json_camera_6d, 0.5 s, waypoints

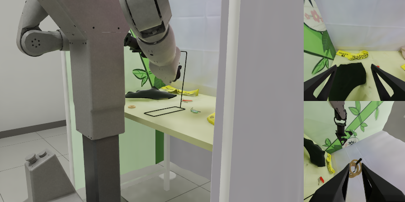R 51 -219 1233, -9 -53 84, 38 -80 -46, 30. L -18 -288 1593, 75 26 61, 60 13 -79, 89. Camera 338, -1 -98 -22
{"right": {"position": [0.051, -0.219, 1.233], "rotation": [-0.919, -0.284, -0.273, 0.384, -0.799, -0.463], "gripper": 0.030}, "left": {"position": [-0.018, -0.288, 1.593], "rotation": [0.281, -0.958, 0.056, 0.601, 0.131, -0.788], "gripper": 0.089}}

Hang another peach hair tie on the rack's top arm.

{"right": {"position": [0.050, -0.220, 1.233], "rotation": [-0.918, -0.285, -0.274, 0.386, -0.797, -0.464], "gripper": 0.056}, "left": {"position": [-0.020, -0.289, 1.594], "rotation": [0.281, -0.958, 0.056, 0.601, 0.131, -0.788], "gripper": 0.089}}
